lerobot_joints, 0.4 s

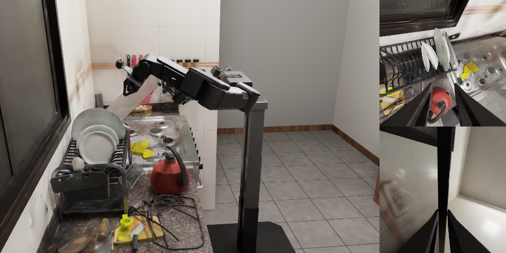R joints -46 54 63 -129 72 -12 70, 486 -202 409, 63 -1 77, -77 0 63, 16. L joints 117 -55 -93 90 112 21 -68, 635 273 445, 53 -36 -77, -32 -92 22, 40. Torso joints 34. Base. Camera 522 1862 858, -9 -94 -34, -100 10 0
{"right_j1.pos": -46.5, "right_j2.pos": 53.9, "right_j3.pos": 63.0, "right_j4.pos": -129.3, "right_j5.pos": 72.2, "right_j6.pos": -11.9, "right_j7.pos": 70.2, "right_grip.pos": 16, "left_j1.pos": 117.3, "left_j2.pos": -55.0, "left_j3.pos": -92.7, "left_j4.pos": 89.8, "left_j5.pos": 112.5, "left_j6.pos": 21.2, "left_j7.pos": -68.1, "left_grip.pos": 40, "t1.pos": 33.8, "forward.pos": 0.0, "left.pos": 0.0, "turn_left.pos": 0.0}

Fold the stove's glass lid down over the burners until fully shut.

{"right_j1.pos": -44.4, "right_j2.pos": 54.1, "right_j3.pos": 63.5, "right_j4.pos": -129.4, "right_j5.pos": 75.0, "right_j6.pos": -13.2, "right_j7.pos": 70.9, "right_grip.pos": 0, "left_j1.pos": 117.3, "left_j2.pos": -55.0, "left_j3.pos": -92.7, "left_j4.pos": 89.8, "left_j5.pos": 112.5, "left_j6.pos": 21.2, "left_j7.pos": -68.1, "left_grip.pos": 40, "t1.pos": 33.8, "forward.pos": 0.0, "left.pos": 0.0, "turn_left.pos": 0.0}
